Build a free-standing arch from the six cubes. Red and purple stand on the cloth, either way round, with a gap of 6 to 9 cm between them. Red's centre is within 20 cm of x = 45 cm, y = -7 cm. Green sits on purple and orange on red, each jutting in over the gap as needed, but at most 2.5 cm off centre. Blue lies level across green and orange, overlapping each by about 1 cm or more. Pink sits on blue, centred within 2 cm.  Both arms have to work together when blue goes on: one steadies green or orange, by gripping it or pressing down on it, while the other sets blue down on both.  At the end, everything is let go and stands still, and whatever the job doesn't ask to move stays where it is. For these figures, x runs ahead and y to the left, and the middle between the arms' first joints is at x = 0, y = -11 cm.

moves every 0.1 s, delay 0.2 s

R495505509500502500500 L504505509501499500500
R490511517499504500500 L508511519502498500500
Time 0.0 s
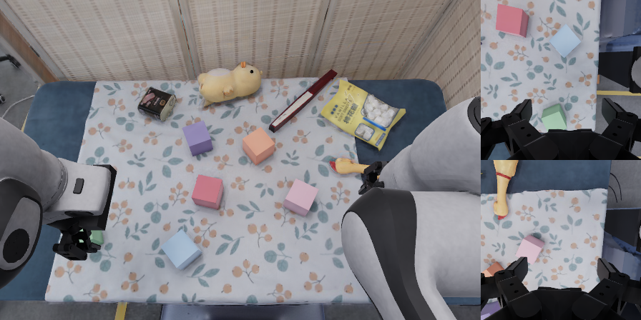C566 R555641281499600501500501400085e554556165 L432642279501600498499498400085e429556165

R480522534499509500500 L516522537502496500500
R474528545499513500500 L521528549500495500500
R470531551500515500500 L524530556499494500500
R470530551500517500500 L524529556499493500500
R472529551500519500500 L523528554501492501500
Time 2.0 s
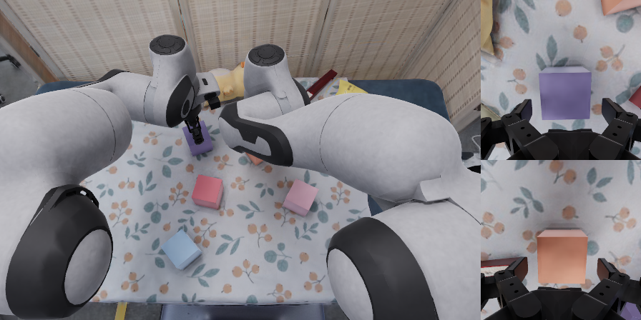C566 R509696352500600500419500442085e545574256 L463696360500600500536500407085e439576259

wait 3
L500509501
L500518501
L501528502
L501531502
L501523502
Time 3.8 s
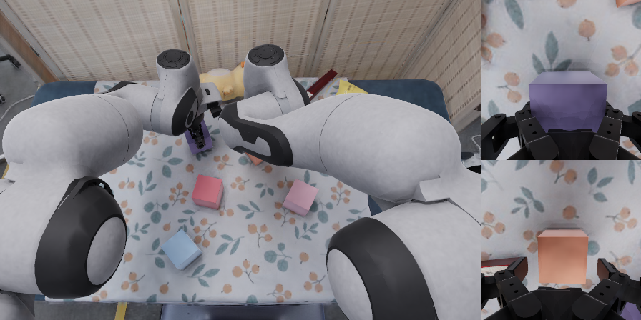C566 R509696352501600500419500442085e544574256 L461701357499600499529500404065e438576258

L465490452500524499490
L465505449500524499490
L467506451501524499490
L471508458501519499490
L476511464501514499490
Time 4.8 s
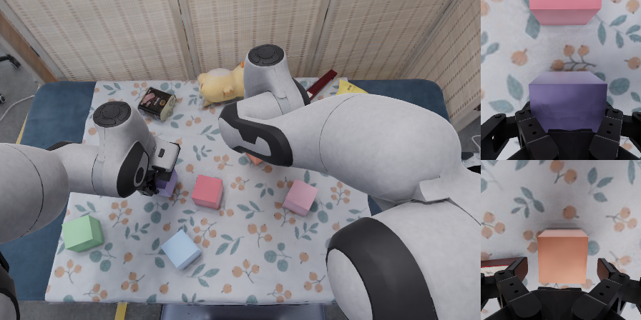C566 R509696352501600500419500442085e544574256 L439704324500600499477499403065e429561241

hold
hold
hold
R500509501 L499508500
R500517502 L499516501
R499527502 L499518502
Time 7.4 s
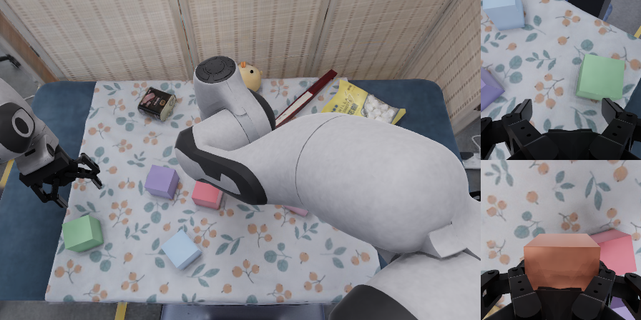C566 R480684328500600500462500407065e539564243 L388690303523584451410499457085e409564241

R466498469500488500490 L494515487497504498500
R483508483500494500490 L505509494
R493513492 L503502498
R500509499 L499498502
R500503500
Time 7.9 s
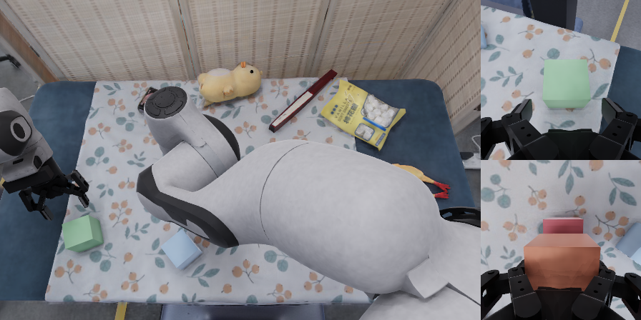C566 R468686317500600500476500403065e536563240 L384695298521581446407500464085e406568245

R500497500
R500498499
hold
hold
hold
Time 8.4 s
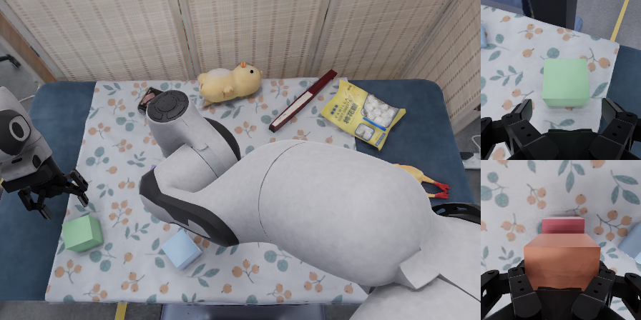C566 R468686317500600500476500403065e536564241 L384694298521582446407500464085e405568245

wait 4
R501508501 L502510494
R502517501 L504520488
R501519502 L506532481
R499515502 L506534479501501501500
R498504502 L504526483
R499501501 L503518488
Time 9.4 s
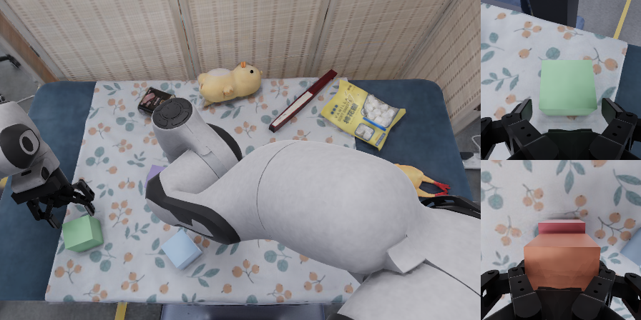C566 R468692317500600500476500403065e535565243 L387706291521581446407500464085e405569246

R500501502500499500520 L500508495500500501460
R500500502500499500520 L499504499500500501460
R499490501500500500520 L499501501500500501460
R499479501500500500513 L499501500500500500460
R499464494500496501505 L500489500500500500460
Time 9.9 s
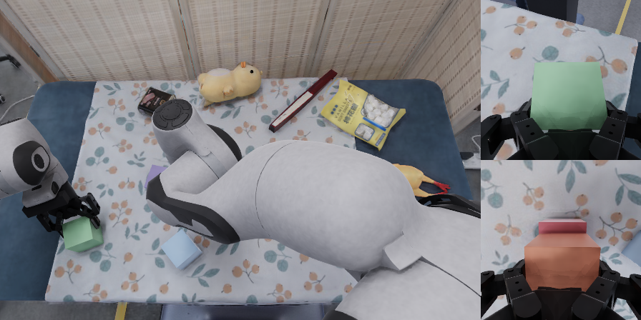C566 R468690317500600501477501403082e536563240 L388709289521582446407500464065e405568245

R498458488500492502500 L500477500500500500460
R494472468500482505500 L513456508500490500460
R491489453500473508500 L526445514500481500490
R490507447499470510500 L543454523500476500490
R492510453499469510500 L551468529500473500490
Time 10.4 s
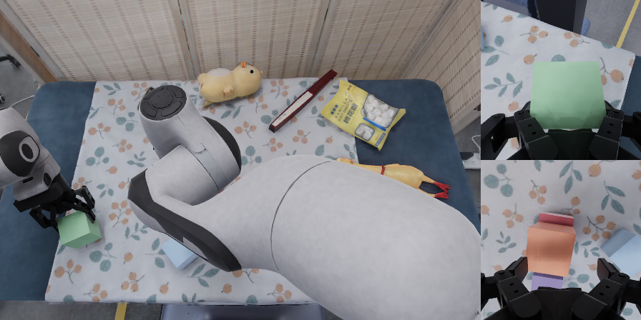C566 R465676302492600499510500400085e539557229 L395691294530582451415500447065e409564240

R489515459497469510500 L559485533500471499490
R487521459496469509500 L558489535500469500490
R488530468496474508500 L558492534501470500490
R488535477497479507500 L559494533501472500490
R491530491498488504500 L554500530500477501490
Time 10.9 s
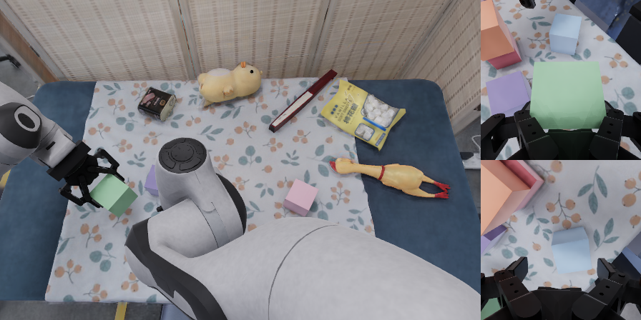C566 R461687280482597485561500421085e539555225 L425682313552582474456500410065e416560237

R494522497499497502500 L548503528500482501490
R497507501 L530509518500490500490
R498502501 L514515509501496500490
L500511503
L500503502
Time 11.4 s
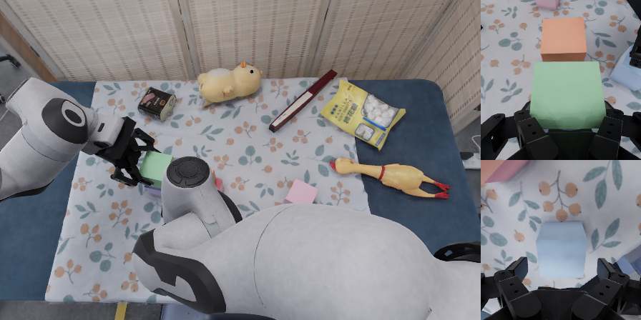C566 R459695278480596482566500425085e538558232 L442685323556582486477499403065e420559237

L501497500
hold
hold
hold
hold
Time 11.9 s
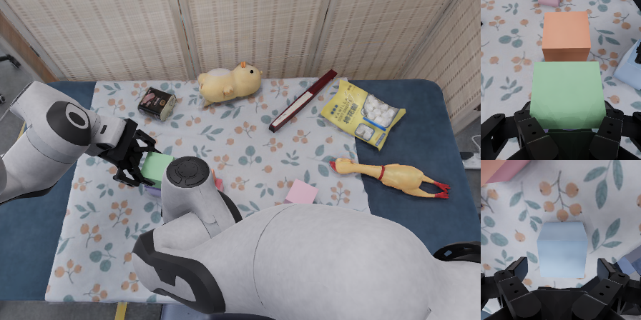C566 R459695279480596483566500425085e537559233 L442686324556582487477500403065e420561239

hold
R498510499 L501509499
R496520497 L501518499
R494530495 L501519500
R493532496 L501513502
R494524498 L501504502
R495517498 L500503501
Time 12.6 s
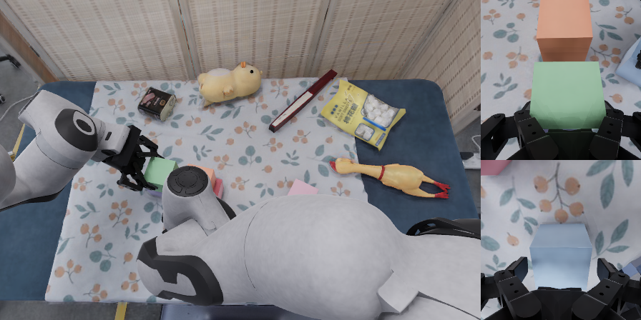C566 R456707276480596482566500425085e535563239 L442692323556582487477500403065e419562241

R499506500501500499460 L500503501
R500501500501499499460 L500502501
R500499501500500500460 L500502501
R501500500500500500460 L500502501
R501488500500500500460 L500502501
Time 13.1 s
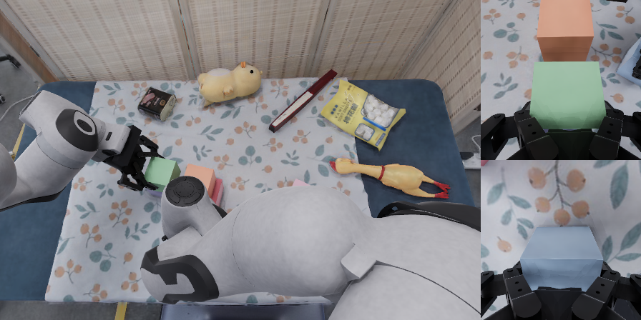C566 R455710276481597483566500425065e533565241 L442692323556582487477500403065e419562242

R501477500500500500460 L500502501
R501452502499509500460 L500502501
R502438504499518500490
R502433511500523500490
R502438517500526500490 L500502501
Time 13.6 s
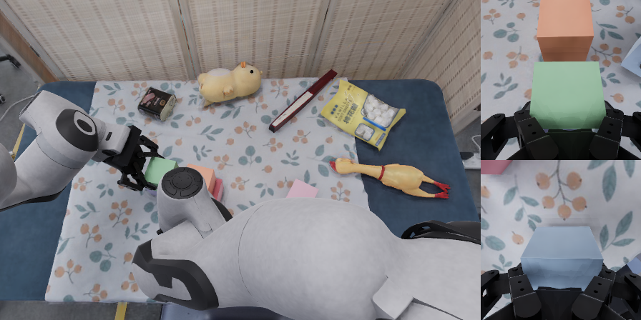C566 R455690280478597487551501414065e536559231 L442692323556582487477500403065e419562242

R502450533499529500490
R503457546499530500490
R502472557499528500490
R501483561499527500490
R500496557499522499490
